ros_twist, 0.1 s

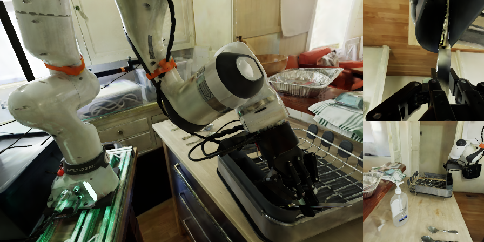R 519 -307 177, 25 -55 -80, 91 41 1, 20. Camera 284 -546 509, 5 90 -43, 99 -11 -11

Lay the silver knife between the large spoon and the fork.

twist: {linear: {x: 0.019, y: -0.033, z: 0.223}, angular: {x: 0.34, y: 0.15, z: 0.01}}
gripper: {position: 0.000}
